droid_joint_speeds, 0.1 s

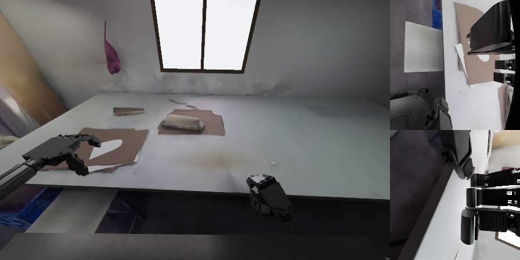R joints -110 60 -145 84 28 78 147, 387 -291 34, 55 39 -74, -83 13 -55, 0, tips -61 -83 121, -60 -94 118, -31 -89 86, -6 -90 64. L joints -162 -3 -133 -141 -115 -73 61, 403 474 218, 2 -17 -99, 91 41 -5, 123, tips -61 49 146, -93 188 127, -70 213 122, -11 105 33. Torso joints 15. Base. Camera 52 -1 664, 79 0 -61, 1 -100 1

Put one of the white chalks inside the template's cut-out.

[-0.01, 0.05, -0.05, 0.50, 0.24, -0.63, -0.38, 1.00, 0.000, 0.000, 0.000, 0.000, 0.000, 0.000, 0.000, 0.000, 0.000, 0.000, 0.000, 0.000, 0.00, 0.00, 0.00, 0.00, 0.00, 0.00, 0.00, 0.04, 0.000, 0.000, 0.000, 0.000, 0.000, 0.000, 0.000, 0.000, 0.000, 0.000, 0.000, 0.000, 0.000, 0.000, 0.000, 0.00]
